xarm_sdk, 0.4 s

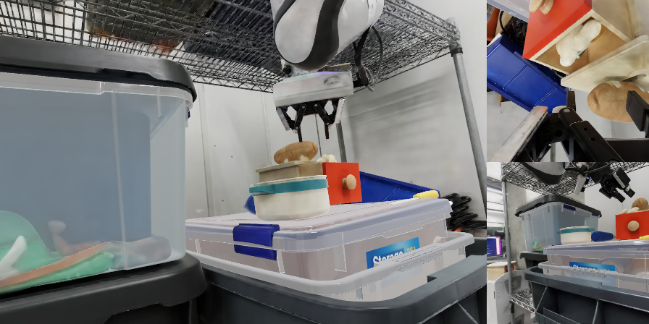R 760 -123 420, 55 -51 -67, 69 73 2, 55. Camera 267 334 291, 87 -47 13, -46 -88 -9
arm.set_servo_cartesian([760.2, -122.5, 420.0, 178.7, 48.2, 135.5])
arm.set_gripper_position(528)

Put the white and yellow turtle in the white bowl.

arm.set_servo_cartesian([727.3, -108.8, 410.8, 179.7, 46.4, 116.9])
arm.set_gripper_position(382)
